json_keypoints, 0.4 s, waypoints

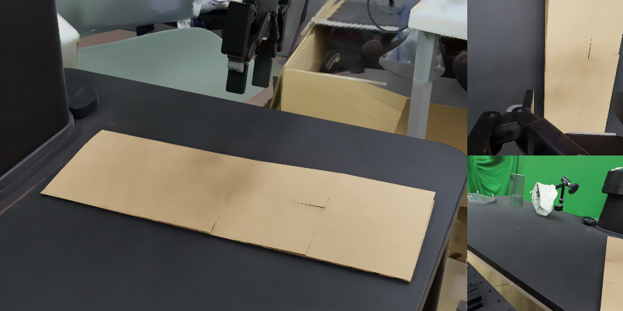R 501 -439 114, -2 31 -95, -11 95 31, 78. Camera 113 302 510, 42 -76 -51, -88 -48 0
{"arm": {"points": [502.6, -475.7, 228.5, 505.9, -484.7, 99.3, 495.5, -392.4, 129.5]}}

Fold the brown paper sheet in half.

{"arm": {"points": [498.1, -472.2, 251.8, 499.7, -484.9, 121.8, 488.6, -387.3, 153.0]}}
